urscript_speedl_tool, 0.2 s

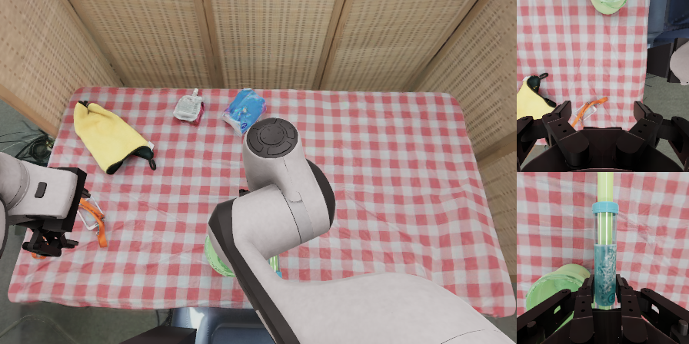R 31 668 179, 3 100 -1, 100 -3 7, 26. L -340 548 115, 0 100 0, -3 0 -100, 85. Camera 861, 1 93 36, 100 -1 0

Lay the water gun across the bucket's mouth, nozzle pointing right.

speedl(in_tool([-0.036, -0.047, 0.000, -0.01, 0.00, -0.74]), a=5) # right
rq_move(255) # right
speedl(in_tool([0.000, 0.000, 0.000, 0.00, 0.00, 0.00]), a=5) # left
rq_move(0) # left
